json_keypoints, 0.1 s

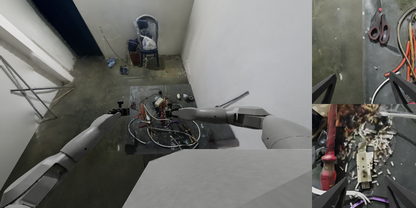R 451 -191 64, 34 -2 -94, -9 -100 -1, 61. L 587 247 125, 47 -10 -88, -23 -97 -2, 89. Base. Head -17 63. Camera 176 40 923, 44 -13 -89, -29 -96 0
{"right": {"points": [410.3, -188.3, 177.4, 454.5, -150.6, 64.8, 446.9, -231.7, 64.1]}, "left": {"points": [530.8, 258.1, 230.7, 573.9, 193.5, 124.2, 599.5, 299.5, 126.0]}, "base": [0.0, 0.0, 0.000], "head": [-0.297, 1.094]}

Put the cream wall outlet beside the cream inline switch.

{"right": {"points": [395.3, -183.6, 165.6, 438.3, -146.3, 52.3, 431.1, -228.0, 52.3]}, "left": {"points": [530.9, 258.3, 230.6, 573.8, 193.2, 124.1, 599.6, 300.1, 126.0]}}
